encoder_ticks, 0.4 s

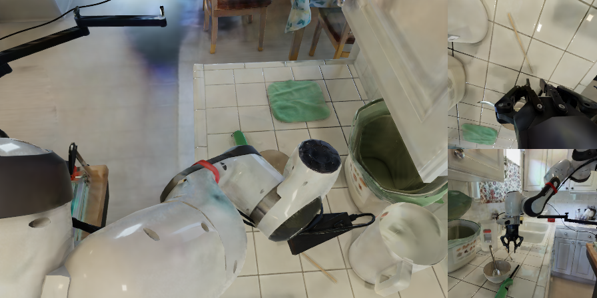R joints -47 55 51 -111 -56 136 -71, 596 37 68, -1 6 -100, -96 -28 -1, 34. Camera 416 -238 834, 6 56 -83, 99 -11 0
1514,2669,2627,784,1411,3598,1244,34

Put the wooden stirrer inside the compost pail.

1516,2695,2622,807,1354,3574,994,34
